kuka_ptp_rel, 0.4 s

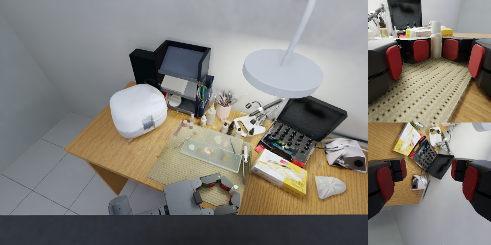R joints 129 43 95 100 -47 90 -81, 342 -504 479, 59 0 -81, 81 2 59, 106. L joints -81 -109 112 -54 -100 47 139, 400 -208 26, 31 -95 -3, -95 -30 -5, 2. Torso joints 579. Base. Head 0 50. Camera 136 2 758, 65 0 -76, 0 -100 0

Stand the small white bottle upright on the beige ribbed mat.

L: PTP_REL {A1 4.07, A2 2.44, A3 1.33, A4 -5.86, A5 0.45, A6 0.02, A7 -1.70}
L: GRIP(1.6)
